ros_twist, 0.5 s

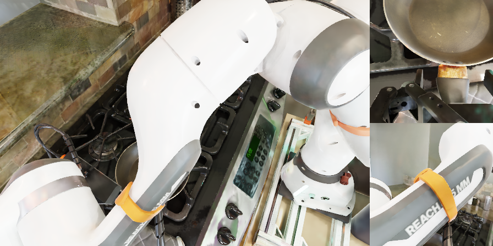R 423 360 88, -10 -58 -81, -99 13 3, 81. Camera 189 482 685, 28 -55 -79, -89 -45 0

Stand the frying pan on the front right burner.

twist: {linear: {x: -0.001, y: -0.006, z: -0.009}, angular: {x: 0.00, y: 0.00, z: 0.00}}
gripper: {position: 0.082}
